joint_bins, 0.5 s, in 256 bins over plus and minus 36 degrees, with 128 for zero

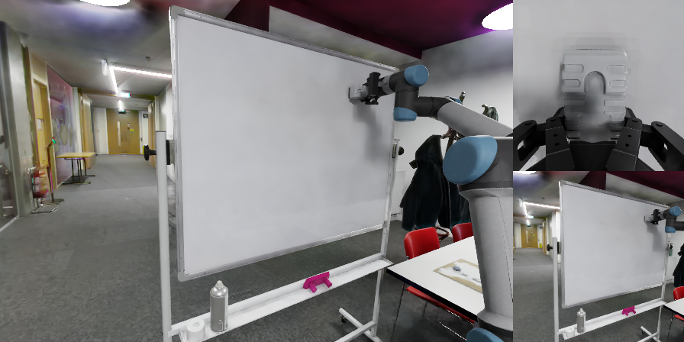R joints -210 -69 44 -152 -76 -91, 743 -199 866, 96 -27 -4, 4 -1 100, 52. Camera -25 797 639, 87 -48 -14, -48 -88 3

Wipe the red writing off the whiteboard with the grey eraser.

120 134 119 131 133 128 36
